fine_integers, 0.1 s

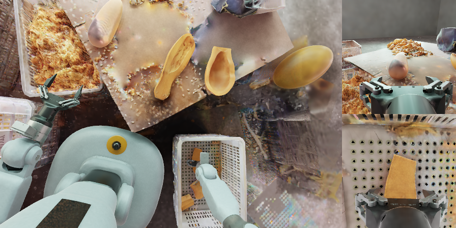R 182 -491 33, 3 -11 -99, 22 -97 11, 101. L 423 212 446, 96 -13 -25, -13 -99 1, 102. Camera 344 -112 1162, 7 -12 -99, 26 -96 14
18246,-49060,3281,30125,3389,327,10074,42283,21177,44579,24134,-1497,18578,10180

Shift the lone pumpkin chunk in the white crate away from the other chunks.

18259,-49117,2495,30120,3395,346,10164,42287,21172,44570,24137,-1500,18572,10180
